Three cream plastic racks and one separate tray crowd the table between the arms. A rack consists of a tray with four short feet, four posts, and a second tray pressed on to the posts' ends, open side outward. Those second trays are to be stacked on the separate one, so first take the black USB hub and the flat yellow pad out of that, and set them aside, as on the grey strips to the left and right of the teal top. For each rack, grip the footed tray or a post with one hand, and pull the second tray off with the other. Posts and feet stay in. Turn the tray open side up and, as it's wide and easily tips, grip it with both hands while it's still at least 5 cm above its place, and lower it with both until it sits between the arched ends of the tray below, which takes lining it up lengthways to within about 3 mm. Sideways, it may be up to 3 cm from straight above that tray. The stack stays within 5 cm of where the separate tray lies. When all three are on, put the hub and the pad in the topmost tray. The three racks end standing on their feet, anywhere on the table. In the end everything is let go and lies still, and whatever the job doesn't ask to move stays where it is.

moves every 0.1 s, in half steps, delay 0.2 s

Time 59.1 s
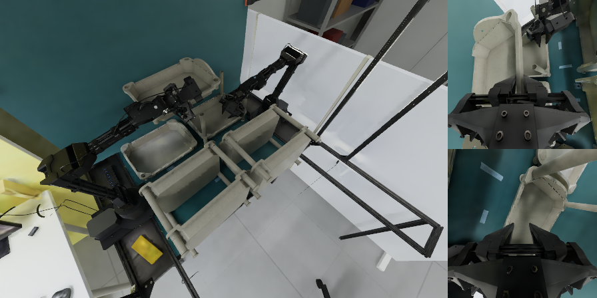C556 R500676427456590504416457533036 L459625393523559577553559439015

R448450494499478498500 L453558459496498508490
R445450493497478499500 L455562458494498508490
R440448497497478499505 L455566460494498508490
R437448495498476501505 L458570461494498508490
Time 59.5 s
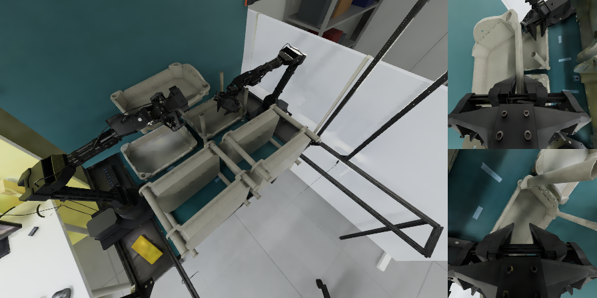C556 R493670426459591500410460518036 L448628383522558579555559441015

R437448495498476501500 L459576465494498508490
R436446496498476501500 L460580467494498508490
R434446497497474499500 L465588469493500511490
R432446497497472499500 L468594473491500511490
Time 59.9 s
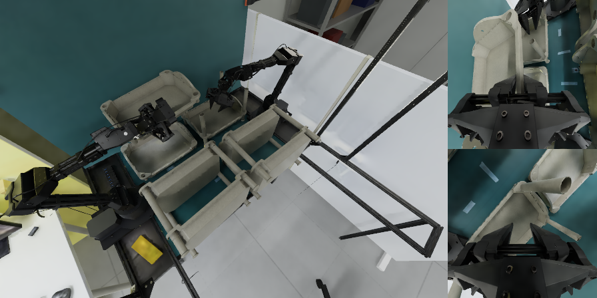C556 R483664426462592495407462502041 L438633375522557579557559442015

R430446498497472499500 L474602477489500512490
R432446499498472501500 L479606480489500512490
R432448499498472501500 L482612483490502514490
R432450499496472501500 L485612486490502514490
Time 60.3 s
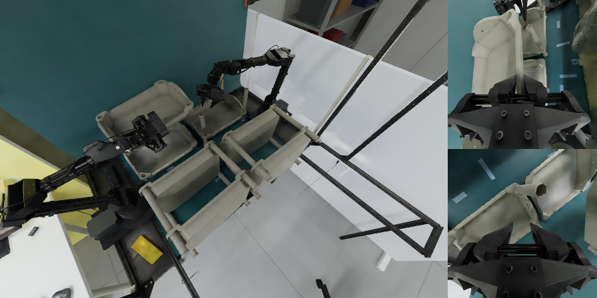C556 R471657425468594488408467482041 L430644368522558579557557442015

R428454498496472501500 L488616489488502514490
R427458496496470501500 L491618492488502514490
R423466496498468501500 L491616499490504514490
R422474492498466501500 L490610503490504516490
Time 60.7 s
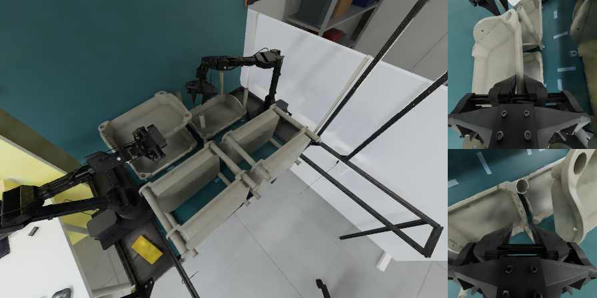C556 R461653425473595483411469466041 L427656365523559577556557440015

R427486490496470501500 L490594509492502515490
R438492491495474504500 L491578511494502513490
R451494491497480503500 L493566511494502513490
R469484495497488505500 L494556508492500513490
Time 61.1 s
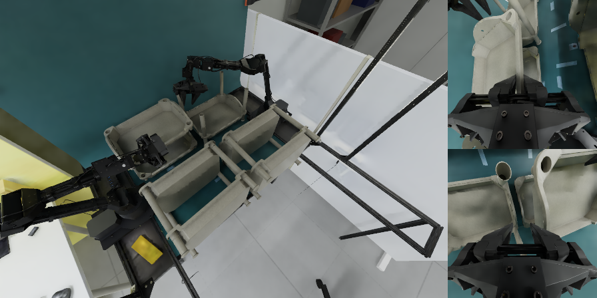C556 R448654423480596479419472449041 L426667365525559577554558438015

R476482497496492506500 L492552509492498513490
R479482494496492506500 L493548511494498513490
R479488492496492506500 L493548511494500513490
R484486489496492506500 L497544509494502513490
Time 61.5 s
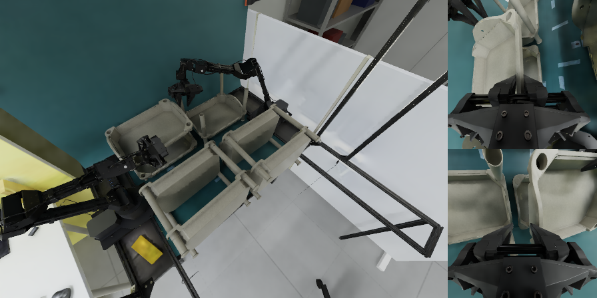C556 R442657423483596477423473443041 L425669366525558578554559439015

R486484483496490506500 L499540509494502513490
R487484479496490508500 L503538510494504513490
R486486477496490506500 L503536510494504513490
R487484473496490506500 L505536509496504512490
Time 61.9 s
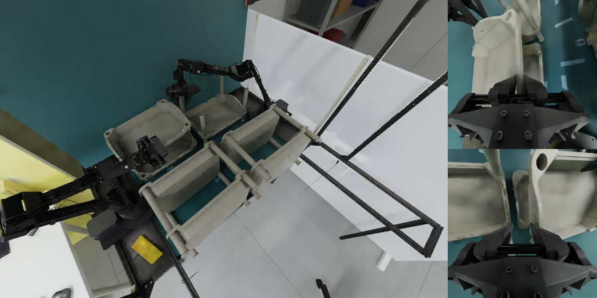C556 R439659425485596477424474440041 L423671367523558578555559440015

R494482468496490506500 L506534506494506513490
R500480466496492506500 L508532506494506513490
R501478464494492506500 L508530504494506513490
R503476463494492508500 L509530503494506513490
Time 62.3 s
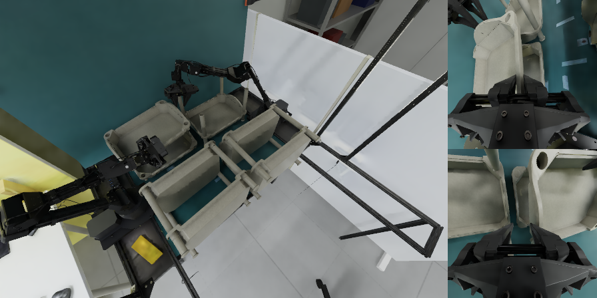C556 R437660426485596477425474439041 L422672368523557579555559441016

R503476463494492508500 L509530503494506513490
R503476463494494508500 L509530503494506513490
R505476463494494506500 L509530503494506513490
R507474462494494506500 L509530503494506513490
